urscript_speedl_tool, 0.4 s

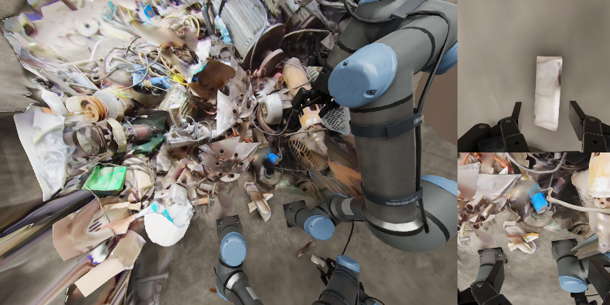R 312 476 166, 2 89 -46, 100 0 4, 88. L 615 867 -574, -1 100 1, -43 0 -90, 52. Camera 913, 9 99 8, 100 -9 0

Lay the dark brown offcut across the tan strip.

speedl(in_tool([0.000, 0.000, 0.000, 0.00, 0.00, 0.00]), a=5) # right
rq_move(0) # right
speedl(in_tool([-0.077, -0.041, -0.005, 0.00, 0.01, -0.98]), a=5) # left
rq_move(105) # left
